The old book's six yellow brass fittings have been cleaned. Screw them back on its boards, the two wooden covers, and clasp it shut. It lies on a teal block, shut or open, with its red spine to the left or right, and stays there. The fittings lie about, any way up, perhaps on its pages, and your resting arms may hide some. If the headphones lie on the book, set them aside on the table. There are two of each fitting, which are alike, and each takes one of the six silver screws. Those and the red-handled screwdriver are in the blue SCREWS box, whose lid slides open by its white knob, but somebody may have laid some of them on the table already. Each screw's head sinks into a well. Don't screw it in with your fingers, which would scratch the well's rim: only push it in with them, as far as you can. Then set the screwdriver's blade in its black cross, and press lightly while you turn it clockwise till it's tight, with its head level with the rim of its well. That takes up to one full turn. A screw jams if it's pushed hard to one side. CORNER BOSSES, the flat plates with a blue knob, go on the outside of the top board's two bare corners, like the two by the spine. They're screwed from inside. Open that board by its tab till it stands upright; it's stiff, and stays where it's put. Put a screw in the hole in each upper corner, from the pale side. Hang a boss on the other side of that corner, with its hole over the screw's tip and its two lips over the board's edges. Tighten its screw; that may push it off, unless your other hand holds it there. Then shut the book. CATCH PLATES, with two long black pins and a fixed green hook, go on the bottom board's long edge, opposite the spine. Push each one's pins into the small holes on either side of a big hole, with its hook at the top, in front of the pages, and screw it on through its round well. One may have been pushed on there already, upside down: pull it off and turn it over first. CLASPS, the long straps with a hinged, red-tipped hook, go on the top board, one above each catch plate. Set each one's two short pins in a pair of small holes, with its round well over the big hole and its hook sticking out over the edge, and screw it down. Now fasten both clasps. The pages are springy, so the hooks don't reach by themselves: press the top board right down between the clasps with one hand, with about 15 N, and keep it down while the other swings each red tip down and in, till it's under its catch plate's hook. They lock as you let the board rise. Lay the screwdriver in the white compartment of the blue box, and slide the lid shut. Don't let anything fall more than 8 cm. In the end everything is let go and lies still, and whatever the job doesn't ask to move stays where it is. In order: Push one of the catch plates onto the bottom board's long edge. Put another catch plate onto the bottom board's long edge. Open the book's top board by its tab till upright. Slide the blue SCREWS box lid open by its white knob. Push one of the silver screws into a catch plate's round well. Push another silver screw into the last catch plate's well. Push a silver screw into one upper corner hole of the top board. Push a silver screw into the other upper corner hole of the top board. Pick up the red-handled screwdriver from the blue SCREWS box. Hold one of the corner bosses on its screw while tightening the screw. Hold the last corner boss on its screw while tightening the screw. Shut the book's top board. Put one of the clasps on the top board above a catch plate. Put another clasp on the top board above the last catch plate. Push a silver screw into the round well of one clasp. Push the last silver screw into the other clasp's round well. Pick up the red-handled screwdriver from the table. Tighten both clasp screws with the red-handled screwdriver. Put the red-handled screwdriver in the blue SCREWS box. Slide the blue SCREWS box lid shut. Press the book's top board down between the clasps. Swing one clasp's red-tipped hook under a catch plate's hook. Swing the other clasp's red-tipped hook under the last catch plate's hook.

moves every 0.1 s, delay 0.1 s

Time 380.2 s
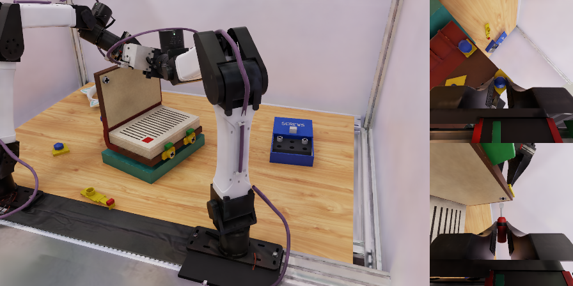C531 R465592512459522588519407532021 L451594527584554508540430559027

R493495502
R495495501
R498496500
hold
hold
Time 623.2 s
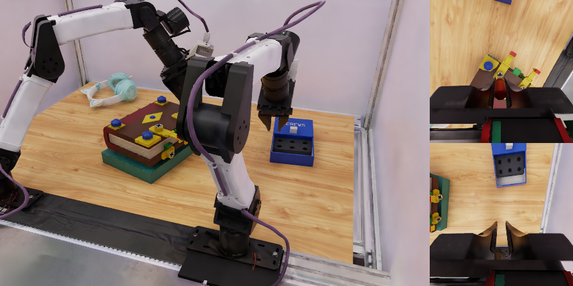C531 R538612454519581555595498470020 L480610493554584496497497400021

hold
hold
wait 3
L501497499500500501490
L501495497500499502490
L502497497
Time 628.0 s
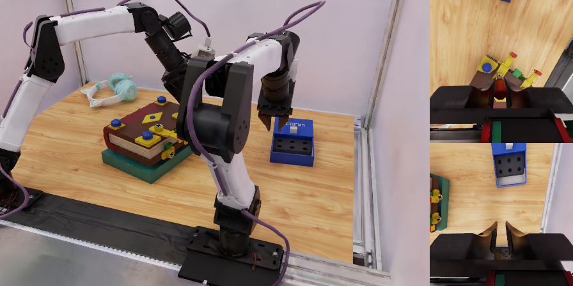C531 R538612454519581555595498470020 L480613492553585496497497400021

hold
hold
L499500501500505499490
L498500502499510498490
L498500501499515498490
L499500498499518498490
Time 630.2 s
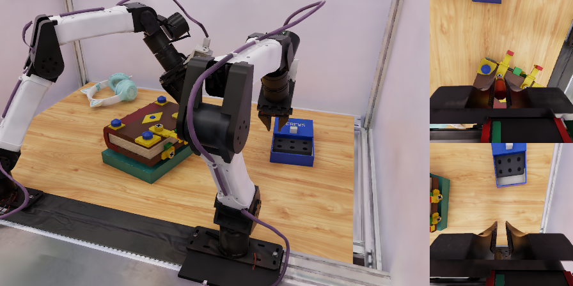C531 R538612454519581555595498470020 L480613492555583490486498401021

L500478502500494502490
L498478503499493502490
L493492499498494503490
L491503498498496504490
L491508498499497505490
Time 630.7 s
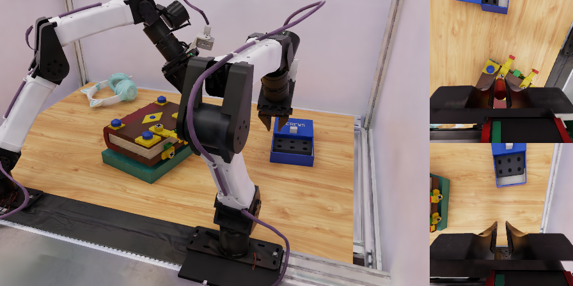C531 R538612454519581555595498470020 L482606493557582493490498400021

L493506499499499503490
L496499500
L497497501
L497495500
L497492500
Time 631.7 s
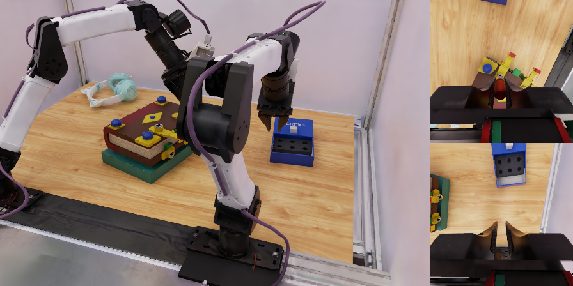C531 R538612454519581555595498470020 L481611492554584492491496400021

L498495500
L498495501
L498496501
L498497500
L498497500
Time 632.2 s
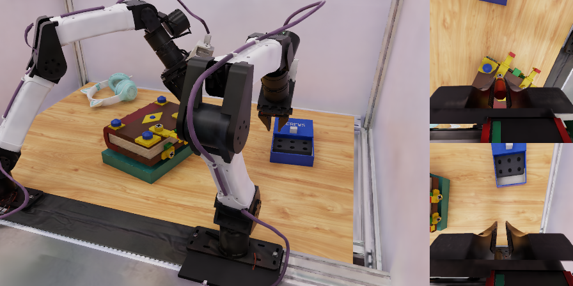C531 R538612454519581555595498470020 L480611492554584492491496400021

L499497500
L500496501
L500497501
L500498501
hold
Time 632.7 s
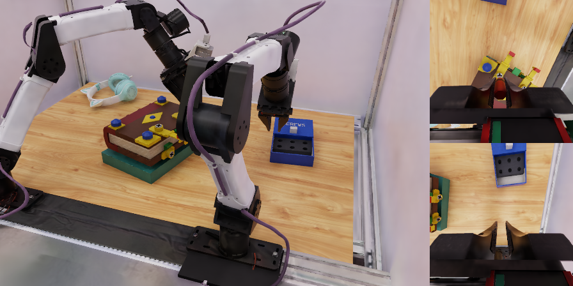C531 R538612454519581555595498470020 L480610492555583492492496400021

L500502500
L500502500
hold
hold
hold
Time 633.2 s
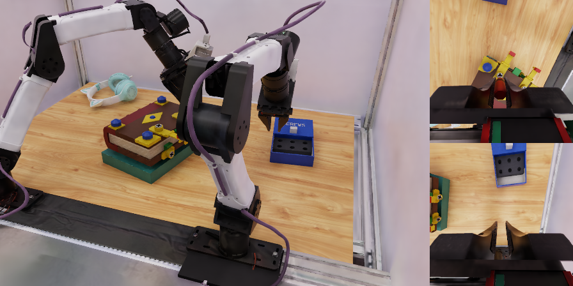C531 R538612454519581555595498470020 L480611492555583493492497400021

hold
hold
hold
hold
hold
hold
L501500500
L501500499
hold
hold
hold
L501500499
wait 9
L501501499
hold
L500502500
L499502501
L498503503
L497505504500499501490
L498506502
L498506501499500501490
L498504501
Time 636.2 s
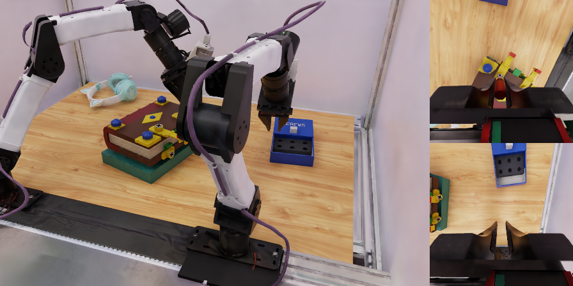C531 R538612454519581555595498470020 L480611492555583493492497400021

L498503500
L498503500
L498503500
L498503501
L498503500
L498503501
L499503501
hold
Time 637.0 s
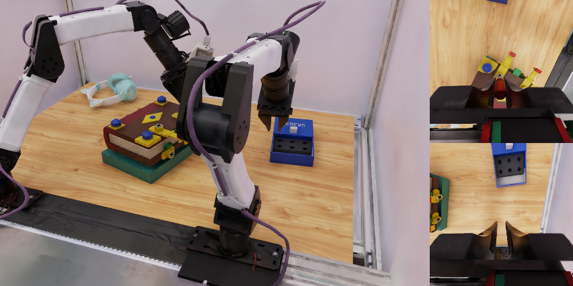C531 R538612454519581555595498470020 L480612492554584493492497400021

hold
hold
L500500500500507500490
L500502500500513500490
L502503498500519500490
L502509496500522501490
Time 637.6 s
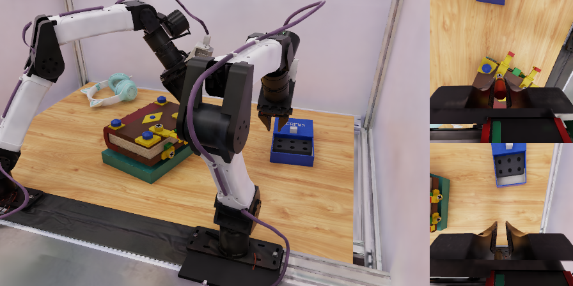C531 R538612454519581555595498470020 L481610492556582490484499401021

L499515496499517503490
L497518494498511505490
L497515495497506504490
L499513497498504503490
L500500500500500500490
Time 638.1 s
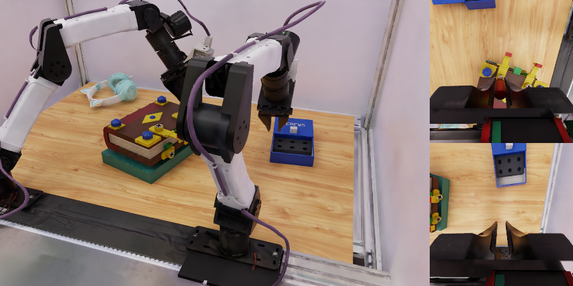C531 R538612454519581555595498470020 L481611491554582484472500404021

hold
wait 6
L500501499501496500490
L501501498501492500490
L501491498501492501490
L500481500501493502490
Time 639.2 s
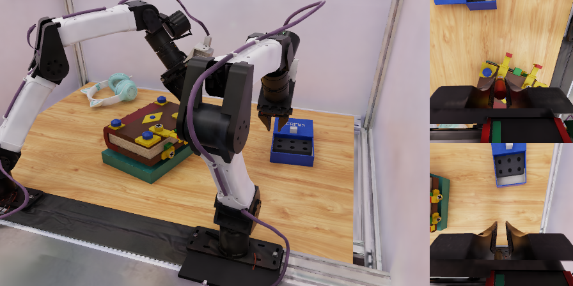C531 R538612454519581555595498470020 L481611492556582486476500403021

L497479501500494503490
L493486500498493506490
L490505496495487509490
L492516495495481509490
L493519496496476508490
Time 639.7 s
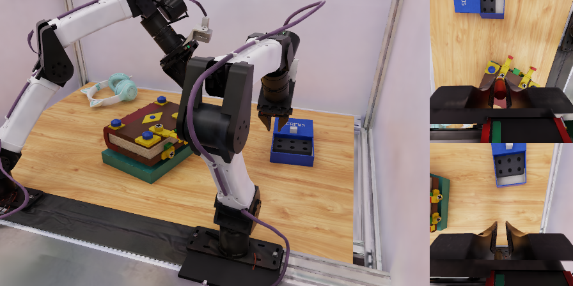C531 R538612454519581555595498470020 L482602493558581491485500401021

L497507499499473503490
L504488503504471497490
L506481507506470494490
L505483508506469495490
L504490508504469496490
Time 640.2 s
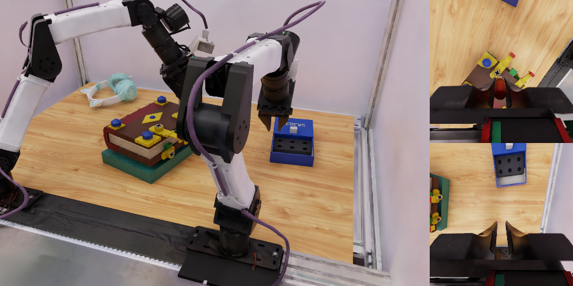C531 R538612454519581555595498470020 L480606491553585507518496402021

L503494508504468498490
L502495508503468498490
L501492508504468498490
L500492508504468498490
L498492508504468498490
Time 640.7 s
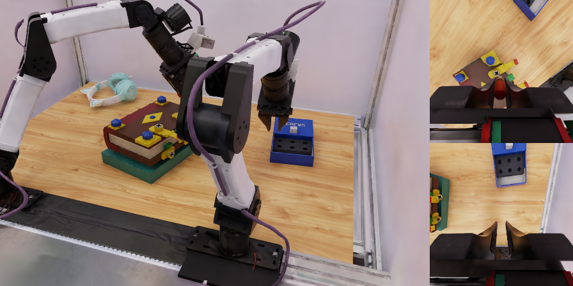C531 R538612454519581555595498470020 L480607492548585524550496414021

L498493508504468499490
L498493508504468499490
L497494508504468500490
L496501508504468502490
L494509507503468504490
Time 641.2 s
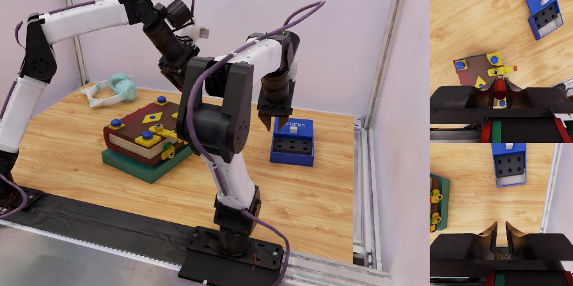C531 R538612454519581555595498470020 L481602493541582541576494435021

L492511506502468505490
L491510506502468505490
L489507506503468505490
L485509505503469504490
L482512503503477506490
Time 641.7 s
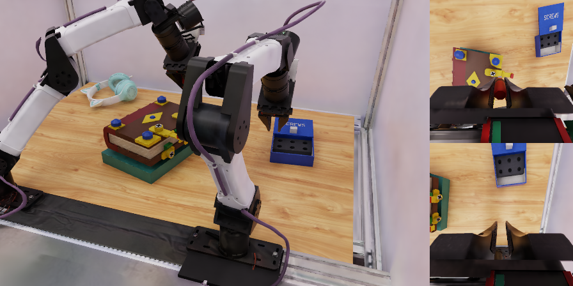C531 R538612454519581555595498470020 L484602495529581552593490465021

L480513501502484508490
L485508502504491507490
L490506503504494506490
L493505503505497506490
L494505503505498506490
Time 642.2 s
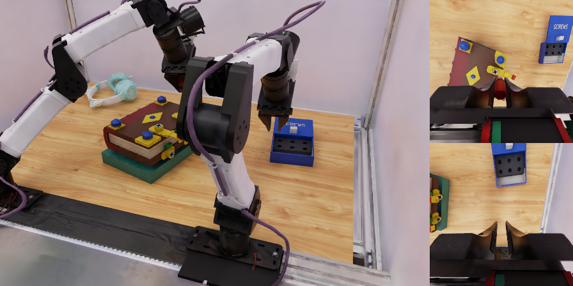C531 R538612454519581555595498470020 L480604494520582553597492476021

L495505503504498505490
L497505503503499504490
L497503503502499503490
L499500503
L500498501
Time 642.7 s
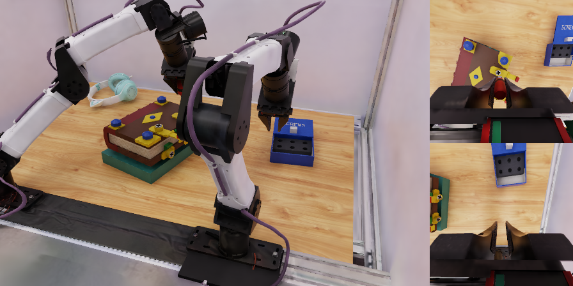C531 R538612454519581555595498470020 L479605495515581557598498478021

hold
hold
hold
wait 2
L500503499500499498490
L499504499501497496490
